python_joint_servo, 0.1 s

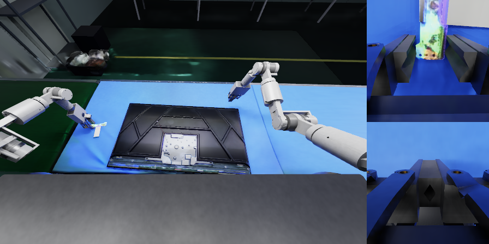R joints 141 -79 -73 -48 4 86 3, 753 -367 100, 24 4 -97, -6 -100 -5, 0. L joints 63 52 -67 -52 -54 73 70, 575 691 14, 0 0 -100, -98 -22 0, 33. Torso joints 66. Base. Camera 108 -1 841, 51 0 -86, 0 -100 0
right.servo_j([2.454, -1.378, -1.270, -0.845, 0.075, 1.501, 0.048])
right.gripper.move(0.000)
left.servo_j([1.100, 0.911, -1.161, -0.914, -0.943, 1.269, 1.215])
left.gripper.move(0.033)
torso.move(0.066)
base.move(0.000, 0.000, 0.000)

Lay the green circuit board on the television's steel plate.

left.servo_j([1.112, 0.892, -1.167, -0.966, -0.943, 1.298, 1.191])
left.gripper.move(0.029)
